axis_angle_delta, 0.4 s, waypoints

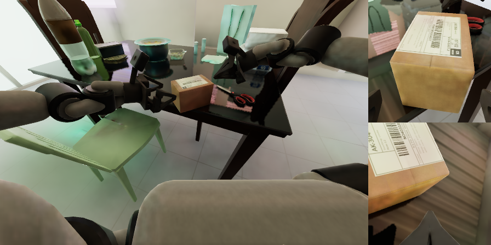R 503 -66 95, 30 74 -60, 90 -2 43, 0. L 414 121 85, 54 -79 -28, -83 -56 -1, 89. Base. Camera 64 60 292, 70 0 -72, 0 -100 0

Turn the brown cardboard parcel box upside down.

right position: -0.1 0.2 -3.5; rotation: -0.09 0.98 -0.15 0.8
left position: 0.5 -1.4 -3.4; rotation: 0.30 0.89 0.35 0.5
base: 0.0 0.0 0.0
